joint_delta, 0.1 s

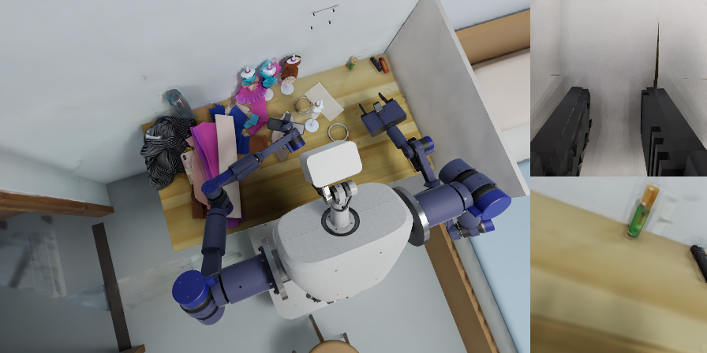R joints -93 68 108 -134 21 30 -10, 452 -430 121, 93 0 -36, 10 -95 29, 82. L joints -1 106 -4 -58 -41 71 -47, 502 -70 24, 30 -17 -94, -51 -86 -1, 17. Camera 96 179 1359, 16 -6 -98, -35 -94 0

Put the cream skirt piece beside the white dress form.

L490516498538486489511499
